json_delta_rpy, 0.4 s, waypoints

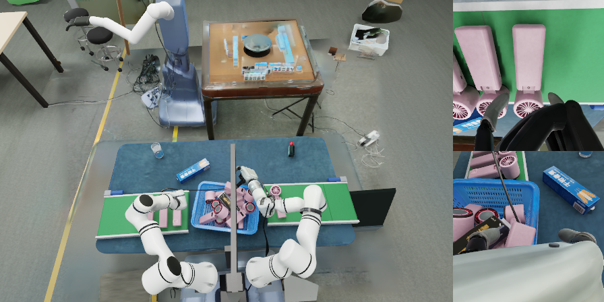R 468 -50 177, 6 76 -65, 99 -12 -4, 79, tips -1 80 137, -12 145 155, -14 79 84, -31 80 76, -48 86 70. L 359 424 112, 40 -4 -92, 4 100 -2, 54, tips 17 84 132, 34 135 146, 27 79 92, 41 82 81, 57 89 63. Camera -125 12 1394, 54 -3 -84, -8 -100 -2

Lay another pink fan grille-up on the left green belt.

{"right": {"position": {"x": -9.2, "y": 4.9, "z": -30.0}, "rotation": {"roll": 0.1, "pitch": 0.0, "yaw": 0.1}, "grip": 0.72, "ring": {"ring_x": 0.0, "ring_y": 0.0, "ring_z": 0.1}}, "left": {"rotation": {"roll": -0.3, "pitch": 0.0, "yaw": 0.1}, "grip": 0.57, "thumb": {"thumb_x": -0.2, "thumb_y": 0.8, "thumb_z": -0.7}, "index": {"index_x": 0.1, "index_y": -0.9, "index_z": 0.0}}}
